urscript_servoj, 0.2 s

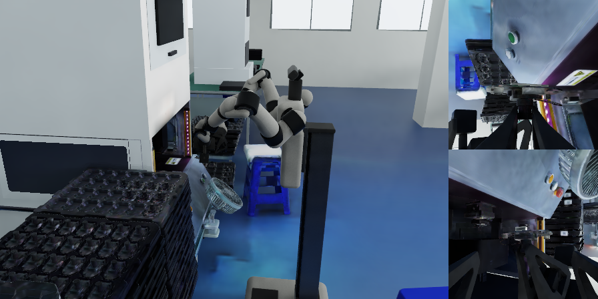R joints 36 139 51 -145 -79 8 4, 389 -22 110, 39 76 -53, -89 45 -1, 88. L joints 36 150 65 -132 -79 -15 17, 412 28 108, 23 -56 -80, 97 23 11, 13. Camera 66 1790 782, 13 -93 -34, -99 -13 0
servoj([0.6242, 2.4274, 0.8864, -2.5352, -1.3738, 0.1333, 0.0780]) # right
rq_move(5) # right
servoj([0.6251, 2.6158, 1.1391, -2.3034, -1.3864, -0.2636, 0.2895]) # left
rq_move(219) # left

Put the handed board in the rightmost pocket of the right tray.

servoj([0.6318, 2.4530, 0.9126, -2.5214, -1.3585, 0.1392, 0.0898]) # right
rq_move(0) # right
servoj([0.6176, 2.6168, 1.1465, -2.3180, -1.3877, -0.2679, 0.2893]) # left
rq_move(255) # left
